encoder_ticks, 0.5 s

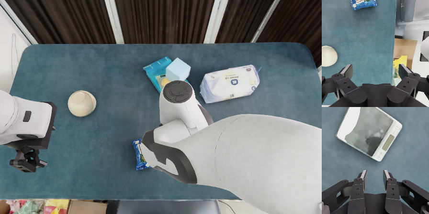R joints 5 10 15 -144 -6 153 38, 435 -83 81, 0 0 -100, -84 -55 0, 30. L joints -1 -41 0 -153 -1 112 44, 328 247 310, -1 -1 -100, -100 -1 1, 85. Camera 183 -54 856, 43 2 -90, 2 -100 -1
2102,2157,2224,408,1977,3790,2475,30,2042,1586,2048,307,2041,3320,2553,85

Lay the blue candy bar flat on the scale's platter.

2115,2110,2314,412,1997,3741,2105,75,2042,1586,2048,307,2041,3320,2553,85
